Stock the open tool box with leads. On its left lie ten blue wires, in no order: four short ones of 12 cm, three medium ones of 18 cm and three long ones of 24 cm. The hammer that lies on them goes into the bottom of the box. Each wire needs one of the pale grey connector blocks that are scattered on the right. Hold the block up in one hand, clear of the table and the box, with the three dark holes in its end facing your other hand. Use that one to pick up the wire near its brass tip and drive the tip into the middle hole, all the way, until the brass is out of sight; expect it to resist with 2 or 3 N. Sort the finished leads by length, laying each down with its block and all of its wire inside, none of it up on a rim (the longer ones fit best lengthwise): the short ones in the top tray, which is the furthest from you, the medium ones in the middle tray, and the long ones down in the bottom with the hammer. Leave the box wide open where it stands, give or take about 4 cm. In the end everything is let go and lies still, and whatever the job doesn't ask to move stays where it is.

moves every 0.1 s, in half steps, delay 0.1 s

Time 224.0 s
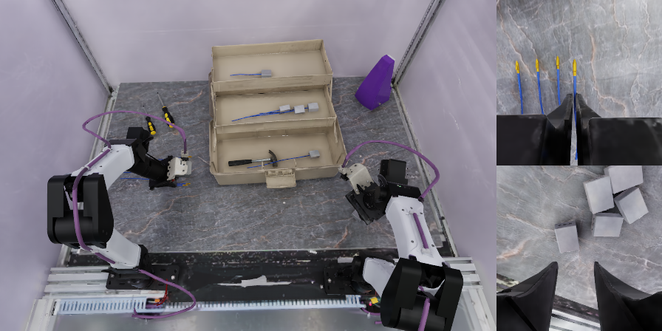C560 R584724340487592538579486560039 L441724364558581507501508400001

R478476511509476509500
R478478509506484511500
R478478509506490511500
R480478509506492511500
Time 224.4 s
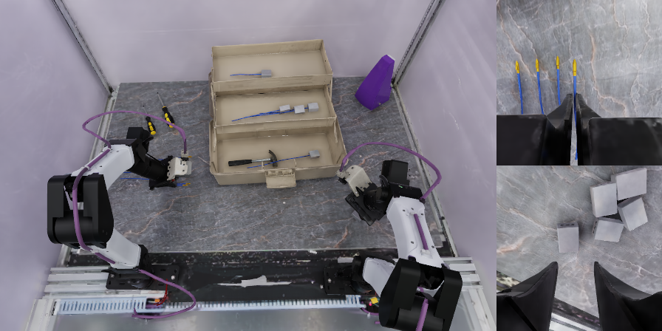C560 R584724340484591538573485567039 L441724364558581507501508400001

R480478509506492511500
R482478509507494509500
R487484506505496507500
R491492503
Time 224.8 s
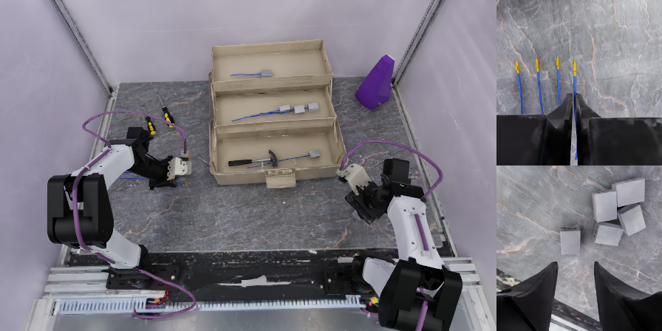C560 R582722341480590539572486568039 L441724364558581507501508400001

R494498499
hold
hold
hold
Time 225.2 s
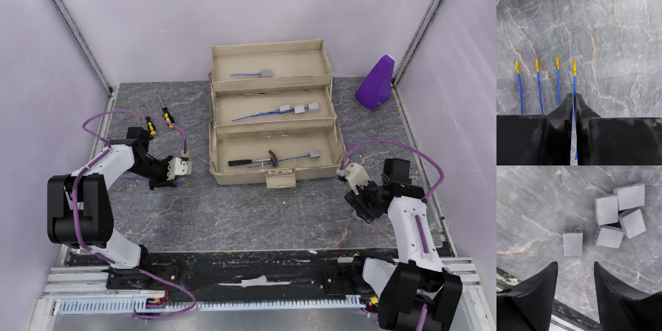C560 R581721341478589540571487569039 L441724364558581507501508400001

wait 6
R504508503498502500500
R502516502496500501500
R501530504491500505500
R499544508489500506500
R497544510491498507495
R497540510493498507495
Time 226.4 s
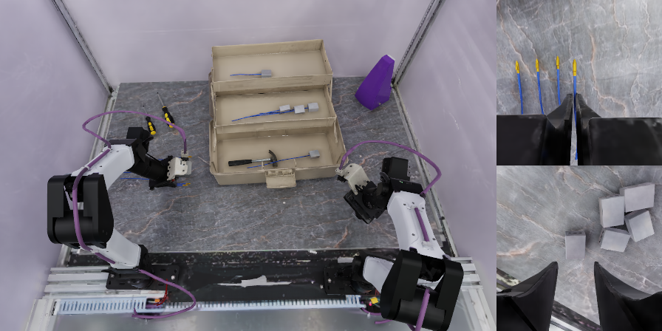C560 R581724341477591534572492569039 L441724364558581507501508400001

R495528505497498506500
R496520501
R496514497
R495514495
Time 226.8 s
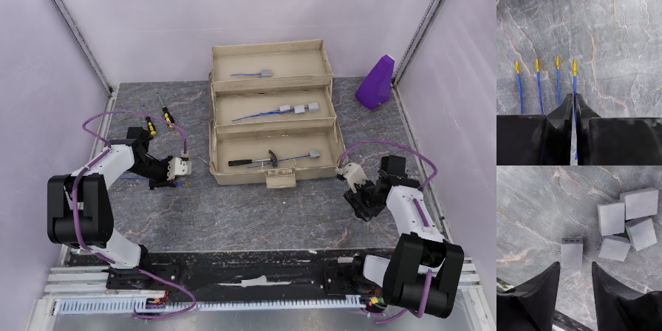C560 R581727343476591533572494569035 L441724364558581507501508400001

R495514495
R495514495
R495520493
R495522491493498503500
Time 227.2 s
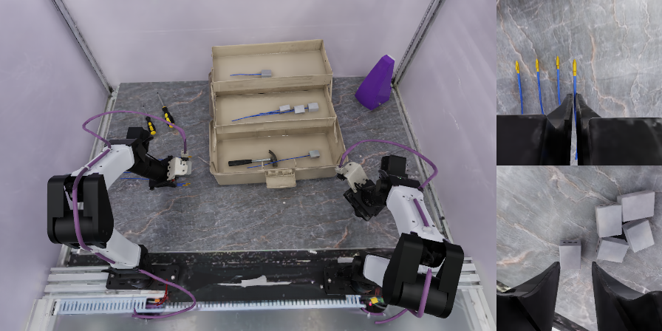C560 R581727344475591534572494569035 L441724364558581507501508400001

R495528491491500505500
R499528496489500504500
R499528496490500502500
R499526496491500503500
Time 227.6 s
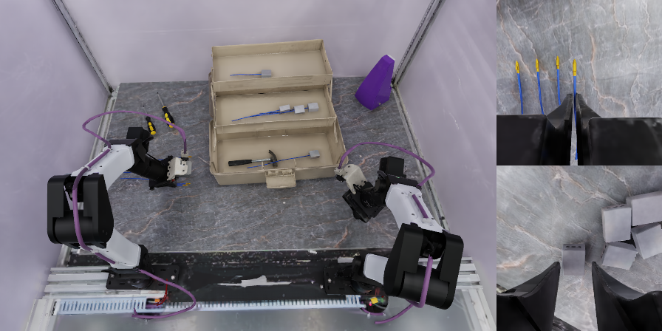C560 R581731343473592530572499570035 L441724364558581507501508400001

R498518498
R499512496
R499508494498498500466
R497508493496498499466
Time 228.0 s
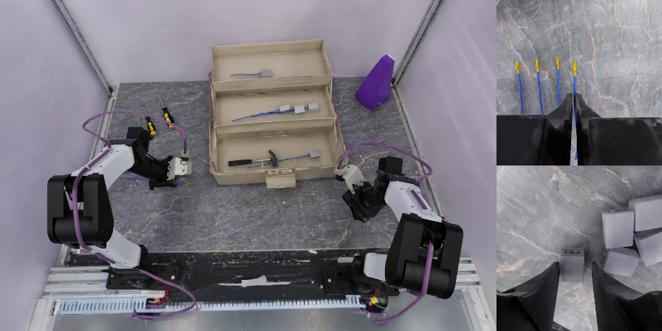C560 R581733343473592528572500570029 L441724364558581507501508400001

R497506491496500501478
R497506491496500501478
R499506492496500499478
R497506491
R497506491
R499494492500500500490
R501484492504500499490
R499458492515500496490
R497432491523500493490
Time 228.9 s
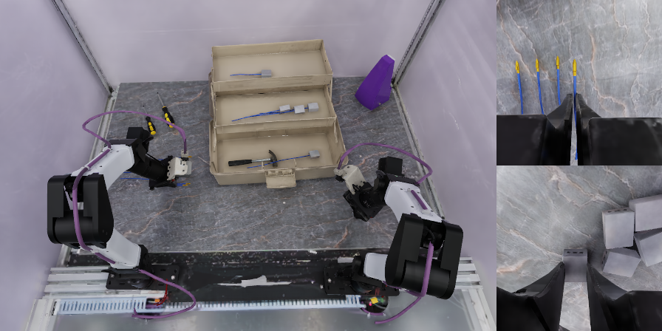C560 R581733343473592528572500570024 L441724364558581507501508400001

R499428496523500493490
R498440498519500495490
R499468496506500499490
R498482498
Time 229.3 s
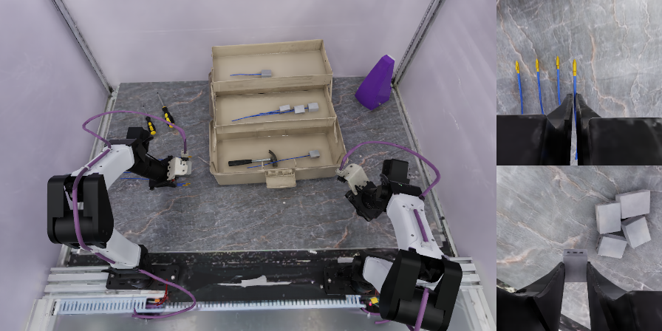C560 R581725342476589539572490569024 L441724364558581507501508400001

R500482502
R501482506
R501480506
R501480508
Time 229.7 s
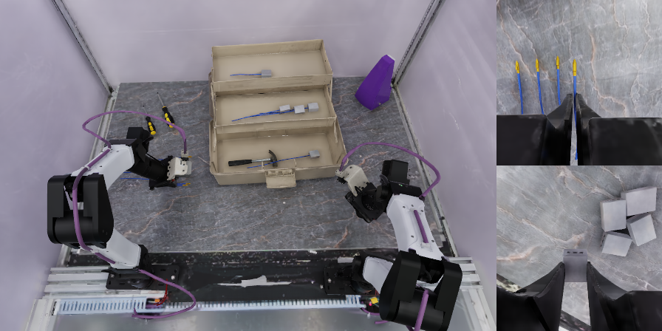C560 R580725341475589537572491569024 L441724364558581507501508400001

R501480508
R502480512506500499490
R502482512506500499490
R501490508
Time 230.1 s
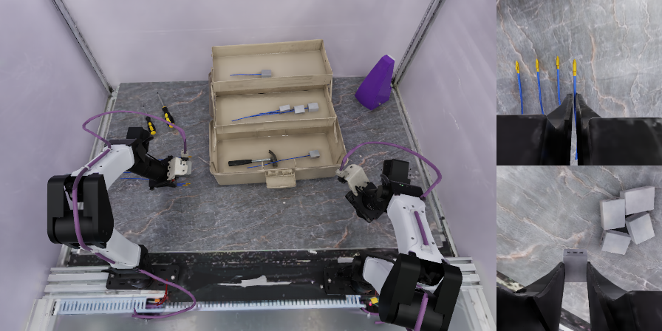C560 R580723342475589538572490569024 L441724364558581507501508400001

hold
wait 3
R483490503504486499490 L519502485494496497500
R464480509509472497490 L537502469489490494500
R452472511512460498490 L559494458485480490500
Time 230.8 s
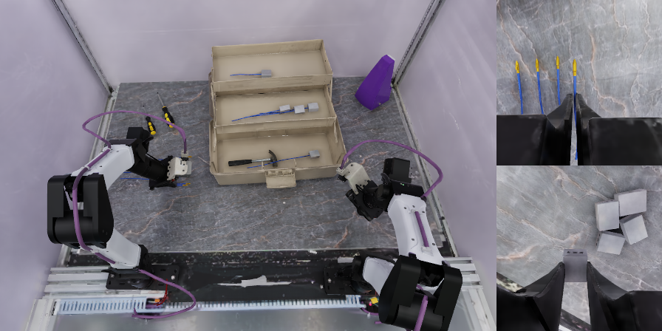C560 R580722342475589539570489570024 L442724363558581507502507400001

R444466512515452496490 L575486447482472487500
R444468510515452496490 L577478445482464485500
R442470507515450496490 L576474451480458485500
R442470507517450497490 L574478453478456484500
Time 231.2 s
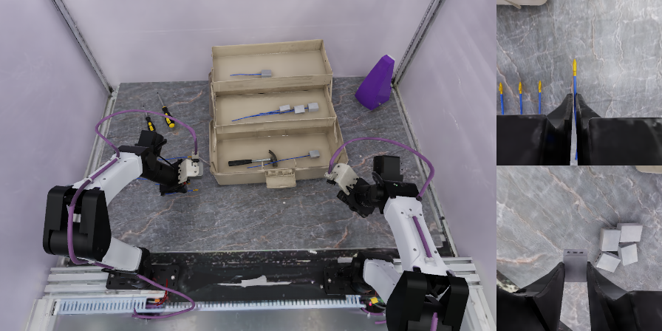C560 R572717344468586539553482583024 L452721357560580507510501401001

R444470508517450497490 L574482455476454484500
R444468510519450495490 L573482457474456484500
R442466511521450495490 L573480461474456486500
R441466515525452496490 L574472469476458484500
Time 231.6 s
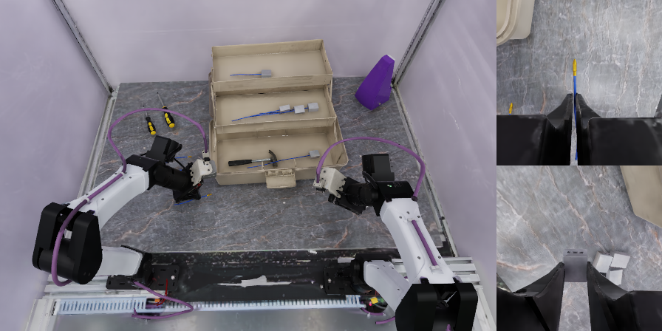C560 R563713345460584537531474591024 L463717350564576509525491404001

R443464517527454498490 L575466475476460482500
R442464519529456498490 L576462481476462482500
R442460523531456499490 L579458486474466482500
R439458525535454499490 L585454487470470481500
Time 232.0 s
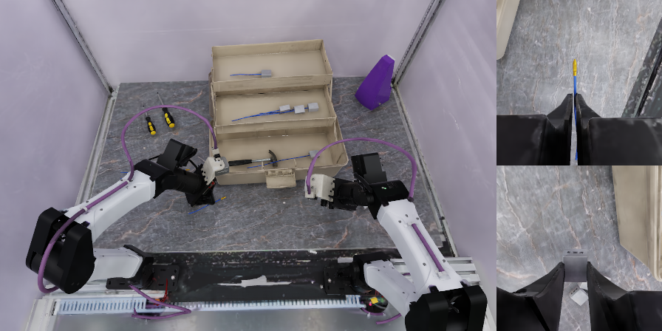C560 R555709345453581535510465593024 L475713344567574509537477410001

R439456527536454500490 L591446490469474479500
R437456527538454500490 L591448488467478481500
R435454526538454500490 L590450481463482480500
R435452526540456500490 L588448479459488479500
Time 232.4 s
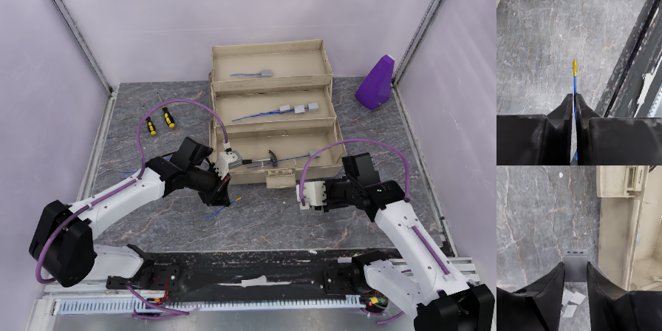C560 R547705346446577533489454588024 L486707341571571504544461419001

R435452526540456500490 L590446477457490479500
R435454528540458500490 L592444480457494477500
R435454528540458500490 L592442478457496479500
R443460526536466502490 L593448490465498480500
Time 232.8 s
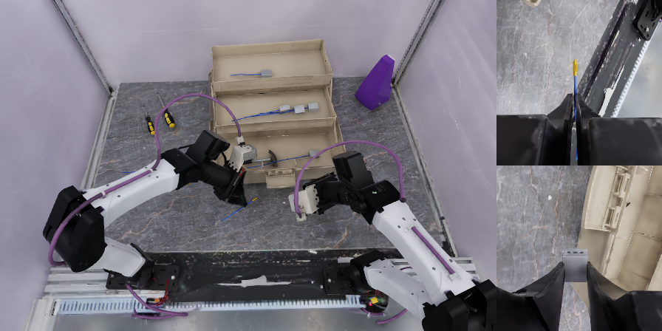C560 R539700347439573532471442577024 L498702338575566494544444430001

R456470524530472501490 L589454502472498484500
R466478521524480502490 L578464508478498484500
R475482520520486501490 L562472507484498487500
R477486517516490500490 L551476512490498488500
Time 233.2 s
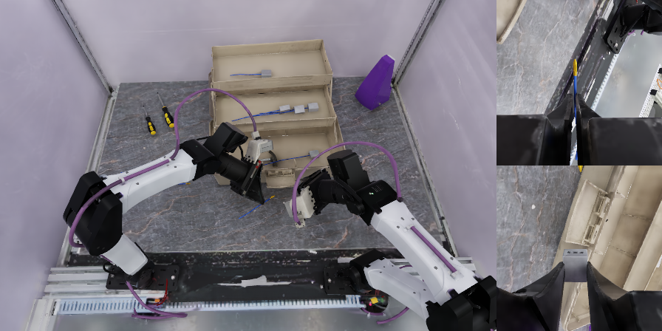C560 R534697348436570532462435565024 L510698339578562486543432440001

R481490515512492502490 L545478513496498489500
R486492514510494502490 L540480516500500490500
R488494514510496502490 L534482513502500490500
R490494515508496501490 L532484513503500490500
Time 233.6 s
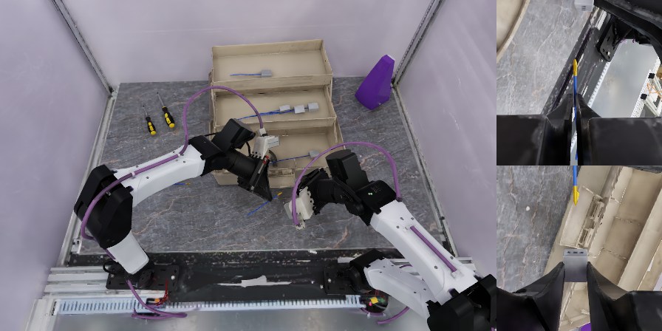C560 R533696348435569532459433562024 L515697341578560485543430443001

R490494513508496501490 L527486508503502492500
R490496511506496501490 L524486512503500492500
R493496507 L522486514503500492500
R495498503 L516488513503500494500
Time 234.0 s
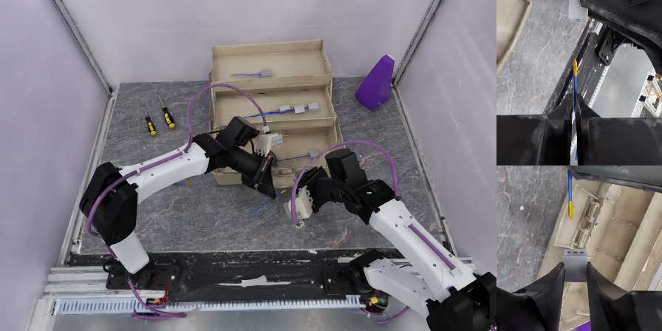C560 R532696350434568533459431560024 L517697342579560485542430443001

L514488514503498494500
L510490512503498494500
L507492509
R501502496 L507492507
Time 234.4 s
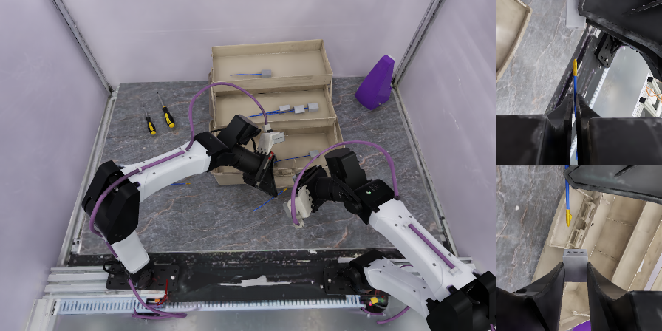C560 R531695350434567534459430558024 L518696343579560485542430443001

L507492507
R500502498 L507492505
R502502498 L507492505
L507492505
L507492505
R502502498 L505494505
R502502498 L504496503
R502502498 L504496501
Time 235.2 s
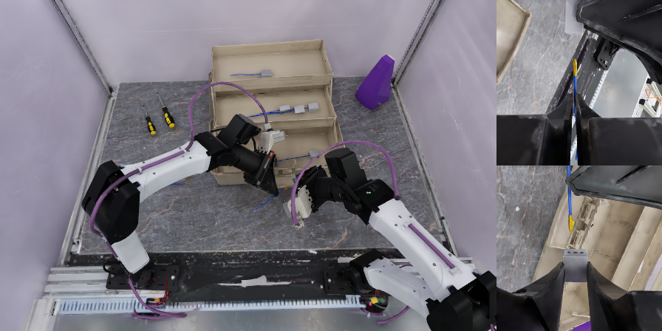C560 R531695350433567533459430558024 L518696344580559486542430442001

hold
hold
hold
hold
hold
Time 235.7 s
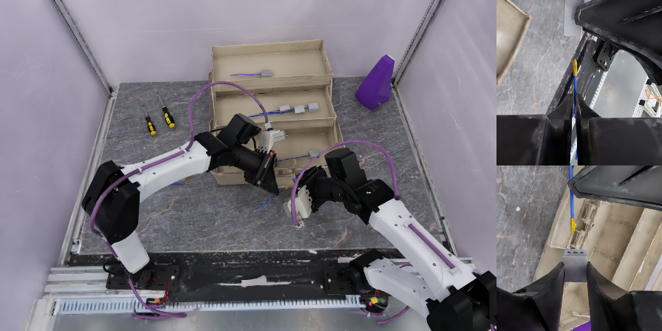C560 R531695350434567533459430558024 L519696344580558486541430442001

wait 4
L502502502
L503502507
L507504509
L507506509
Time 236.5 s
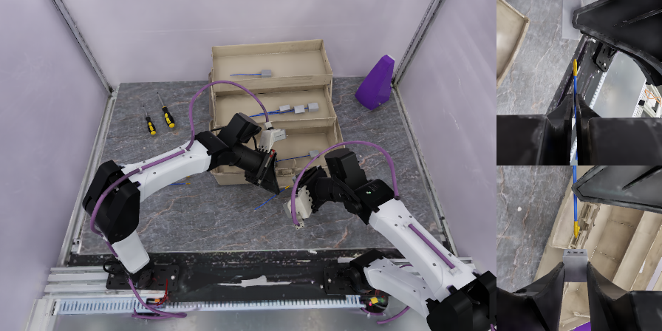C560 R531696350434567533459431559024 L519695344580558486541429442001

L509506507
L511504508
L515502508
L509502505
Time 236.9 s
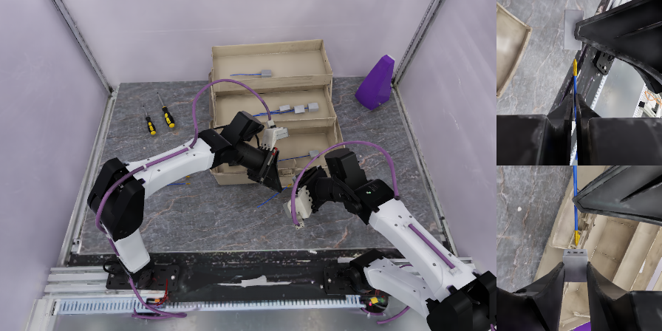C560 R531696350434567533459431559024 L522695347581557486540429442001

L504504503
L498506498
L498506498
L498506498
L498506498
L498504498
L498504498
L498504498
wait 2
L498504498
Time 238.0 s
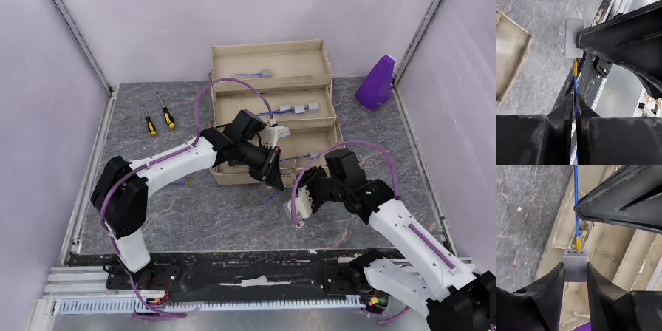C560 R531696350434567533459431559024 L522695347581558486541429442001

L500504498
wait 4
L500504502
L498504502
hold
hold
hold
R496500497
R493500495500498500490
R489500492500496500490
R487500490500494500490
R491500493 L502502502
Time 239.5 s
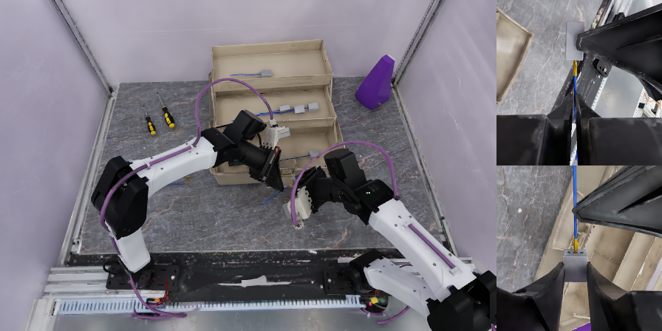C560 R530696349433567532458431558024 L522696347580558486541429442001

R495500495 L505502505
R496500497 L511502508
R496500497 L514500512
R494500497 L518496515
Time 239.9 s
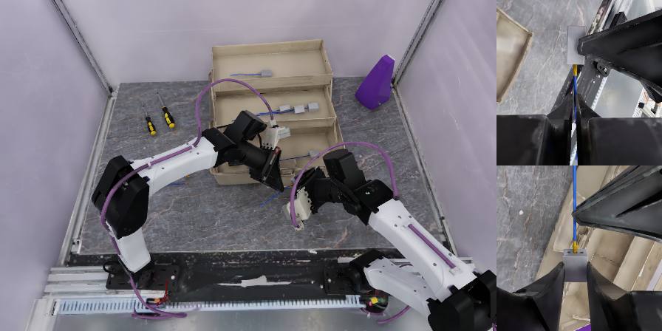C560 R530696349433568531457431558024 L522696347580558485541429443001

R494498499 L521494519
R492496499 L521494521
R488496496 L521494519
R486494496501494504490 L519492519506498499500
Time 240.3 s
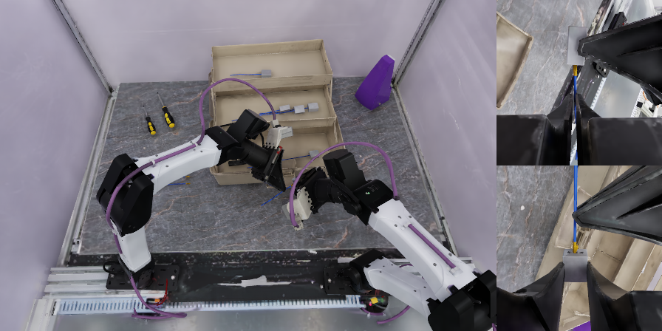C560 R531696349435569533457432559024 L524697347579558484541428444001

R486494496501494504490 L517492519507498497500
R486494496501494504490 L515492519509498497500
R486494496501496504490 L517492519509498495500
R488494498501496504490 L517492519509498495500
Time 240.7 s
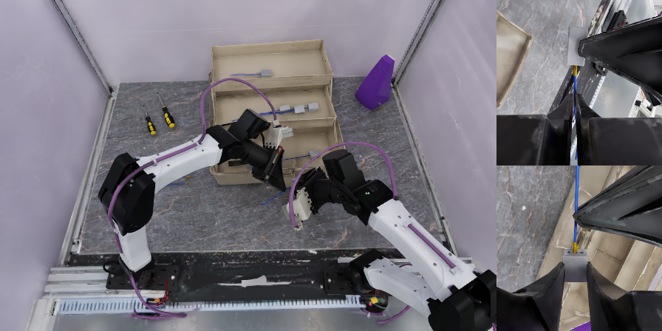C560 R531697349436569532456432559024 L524697347579559483542428445001

R490492498501496504490 L519490521511498496500
R492492501501498504490 L517492521511498496500
R495494503 L514492516509498495500
R496494501 L508492511509498495500
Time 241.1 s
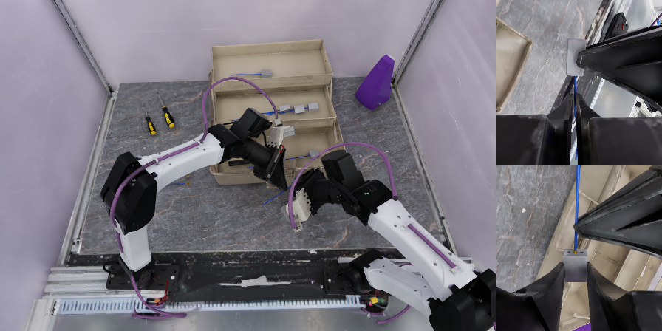C560 R530697348435569532456432558024 L525697348579559483542428444001

R496496501 L505494509507498497500
R498496500 L505494507
R498496500 L505494507
R498496500 L505494507
R496496499 L503494507
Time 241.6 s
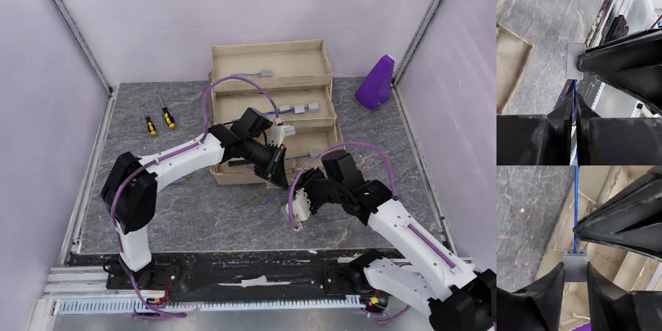C560 R530696349435569532456431558024 L525697349579559484541429443001

R496496499 L503494507
R496496499 L503494505
R496496499 L503494505
R496496499 L501494504
R496496499 L501494504
R496496499 L501494504
R496496499 L501494504
R496498497 L501494504
R494496497 L501494504
R496498497500498502530 L501494504
R496498497500498502530 L501494504
R496498497500498502528 L501494504
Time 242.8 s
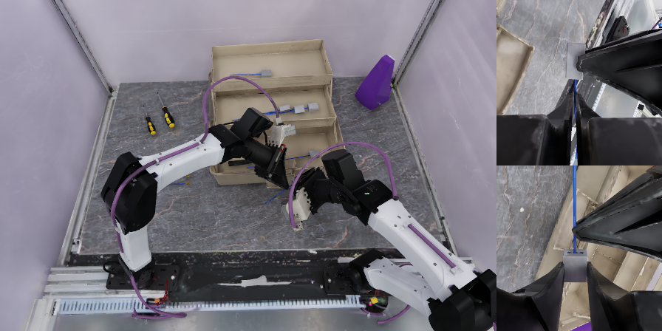C560 R529695348432567530457430557037 L526697350580559487542430442001

R519512507502508490500 L494496487492504501500
R529522510500512486500 L493496479488506500500
R535528511501514482500 L492498474488508502500
R535528511501516482500 L491498476488508502500
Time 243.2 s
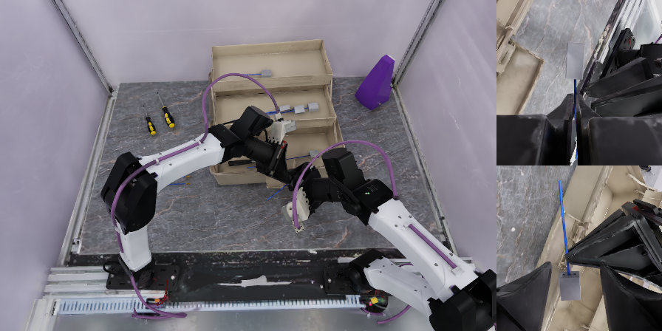C560 R525692347426562526459427555052 L527696353581559492543433439001

R544516503501516482500 L491498476488506502500
R552504492501516482500 L493498479488506500500
R575496489495520483500 L484492510506506501500
R592486492492524487500 L476488549523504506500
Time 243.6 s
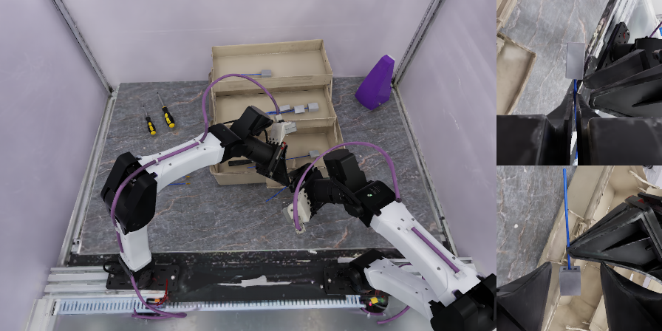C560 R527692346428563528458428555053 L527695350581558487541430441001

R587486499492524489500 L476488563531500507500
R576510493481528491500 L474488579541502508500
R565534486469530493500 L467500586549500514500
R569556486460538494500 L463502594554502518500
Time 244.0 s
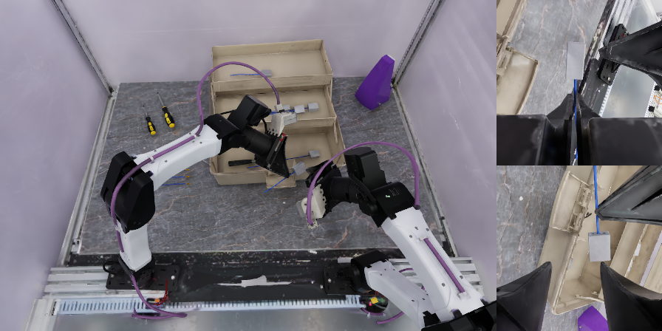C560 R538689346433565535464430562053 L526689355582557489536436432001

R575566489456546495500 L462500599558502519500
R571572487454550497500 L460498605561502522500
R569578482452552497500 L457500607561502524500
R572582481452554499500 L455500608563502526500
